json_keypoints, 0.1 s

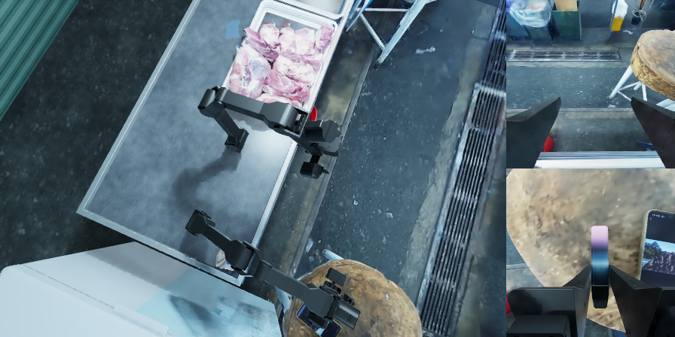R 564 -235 108, 43 -4 -90, -9 -100 1, 17. L 355 183 310, 75 0 -66, -1 -100 0, 86. Camera 197 -86 1082, -8 18 -98, 92 39 0
{"right": {"points": [512.5, -229.5, 215.8, 565.5, -216.1, 107.4, 562.4, -252.9, 107.6]}, "left": {"points": [264.4, 183.1, 388.6, 354.4, 129.5, 309.6, 355.1, 235.5, 309.6]}}

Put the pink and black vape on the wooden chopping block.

{"right": {"points": [517.9, -232.2, 200.6, 569.7, -227.4, 92.0, 567.9, -247.5, 92.1]}, "left": {"points": [264.4, 183.1, 388.7, 354.4, 129.6, 309.7, 355.1, 235.6, 309.8]}}
